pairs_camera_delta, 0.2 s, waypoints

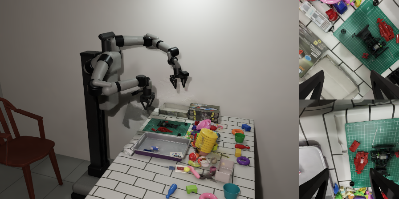R -14 50 1771, 2 94 35, 40 -33 86, 57. L 212 -90 1861, 14 98 12, -89 18 -41, 64. Camera 834, 0 -94 -34

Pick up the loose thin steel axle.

R: position x=+18 y=+11 z=+32 rotation rx=-0.1 ry=+1.7 rz=+1.1 grip=-13 | L: position x=+25 y=+53 z=-12 rotation rx=-6.4 ry=-0.3 rz=-3.4 grip=-11
